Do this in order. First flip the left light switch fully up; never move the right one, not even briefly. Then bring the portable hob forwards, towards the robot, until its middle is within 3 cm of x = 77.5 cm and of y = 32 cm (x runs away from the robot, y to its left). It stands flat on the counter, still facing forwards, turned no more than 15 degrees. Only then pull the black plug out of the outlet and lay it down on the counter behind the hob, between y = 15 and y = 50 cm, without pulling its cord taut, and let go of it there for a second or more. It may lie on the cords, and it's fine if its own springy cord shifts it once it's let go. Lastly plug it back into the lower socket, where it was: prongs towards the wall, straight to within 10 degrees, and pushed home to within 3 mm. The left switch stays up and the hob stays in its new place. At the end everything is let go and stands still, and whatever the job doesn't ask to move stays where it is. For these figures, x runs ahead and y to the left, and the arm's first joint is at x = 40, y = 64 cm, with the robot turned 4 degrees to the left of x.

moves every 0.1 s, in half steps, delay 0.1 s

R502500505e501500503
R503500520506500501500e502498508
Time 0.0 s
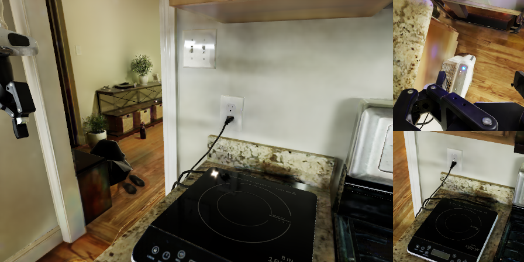C520 R409548350515596477403519517084e382446251

R508498545512500502500e505494516
R512496575520500504500e508490527
R521492602528502506500e513486539
R532486628535502507500e517484552
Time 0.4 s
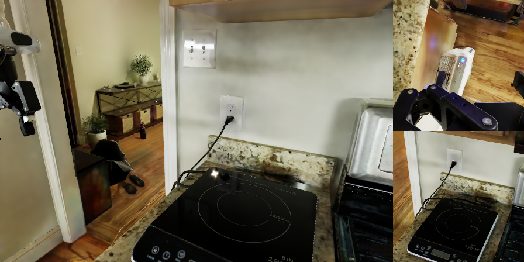C520 R409548356515598484403518518084e382446253

R544478648541504508500e521482563
R556472663545506508500e524480574
R568464674550506508500e527482580
R580454681554506506500e532482585
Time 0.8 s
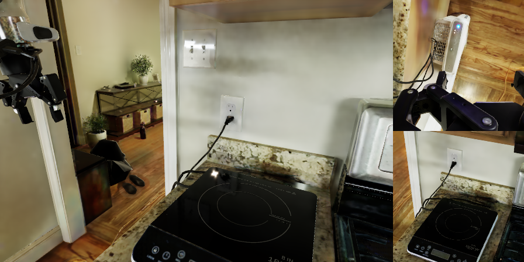C520 R415545377513599506403512523084e385444260

R595446682557508503500e536486590
R612436677557508499500e540488591
R627430670559510495500e543492593
R641422657559512491500e545496594
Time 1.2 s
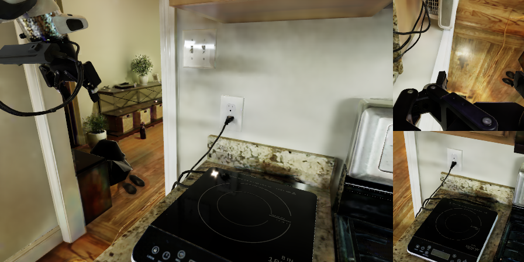C520 R428536403515592536404504529084e389442270

R651418642558514488500e548500593
R656416624556516484500e550504590
R659414605552516483500e549508587
R658416586550516479500e549510583
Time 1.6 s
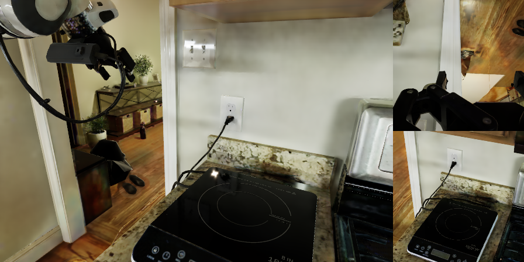C520 R449523422524575561407499538084e395442281

R654418568546516477500e547512577
R644424552542516477500e545514569
R631430536537516477500e541516563
R616438525532514478500e537516554
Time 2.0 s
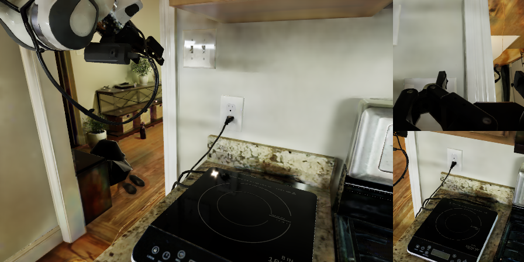C520 R470511431537555575411498545084e401443291

R597448518526512480500e532514546
R578460512520510484500e526512536
R557472508513508489500e519510528
R537482506506504492500e513506518
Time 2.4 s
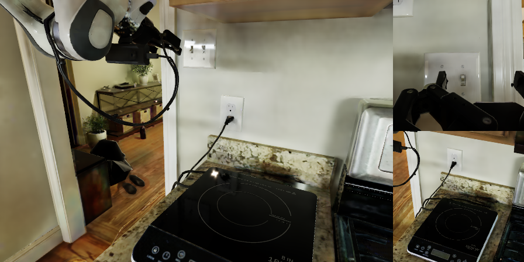C520 R482504433546541579414498551084e405445296

R524488506503502495500
R518490505
R516492504
R514494503
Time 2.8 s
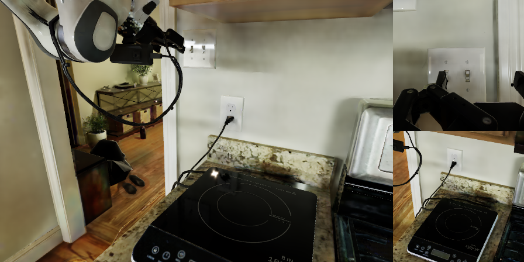C520 R484503433547539579414498551084e406445298

R514496503
R511498501
R506500501
hold
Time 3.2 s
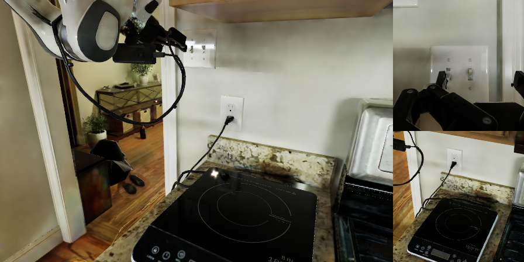C520 R486502434548538579414500552084e406445298

hold
hold
hold
hold
R515514515500500500460
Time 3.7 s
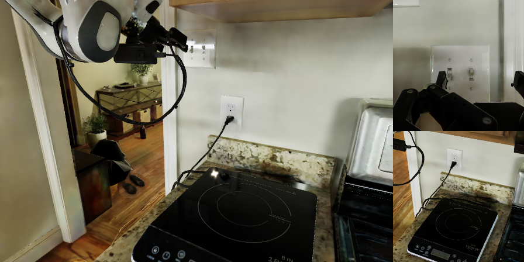C520 R487502434548538579414500552084e407446299

R531530530500500500460
R539538546500500500460
R542540557500500500460
R539536564501498498460
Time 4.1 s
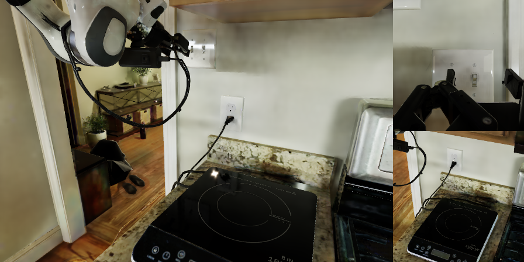C520 R490505437548538579415500552060e409447303

R535530566503498499460
R531522562503498499460
R527514555503498499461
R522506548502498501470
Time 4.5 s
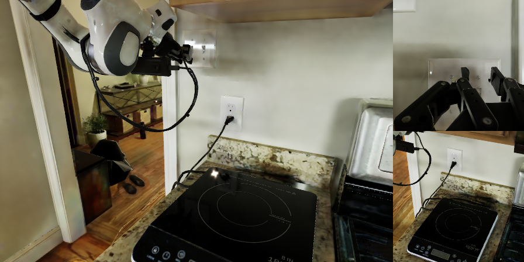C520 R494510444549538579415500553026e414451311

R519500542502498501478
R515496535500498500487
R511494531
R507488522
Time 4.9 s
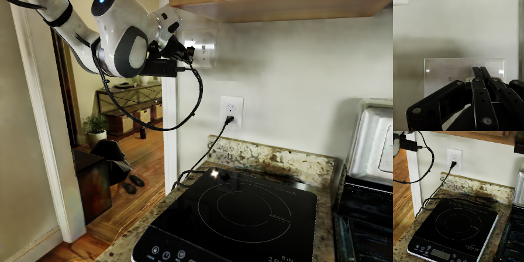C520 R497510450549537579415500552000e416454315

R504484518
R501478512
R498476508
R498474504495498504500
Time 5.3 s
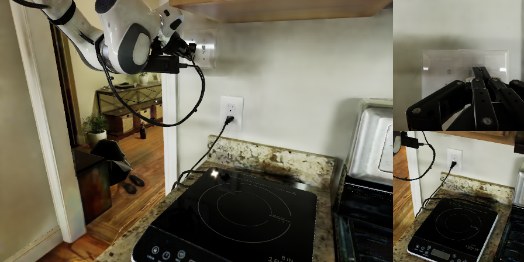C520 R498507452549535580415500552000e417455316

R496474500494498503500
R495464497
R495456497
R492452494
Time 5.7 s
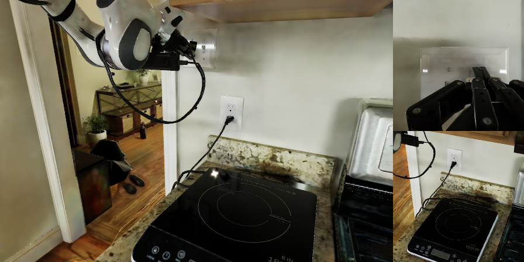C520 R499507452548538579415500552000e416455315

R490452488
R490460488
R490478488
R490478488
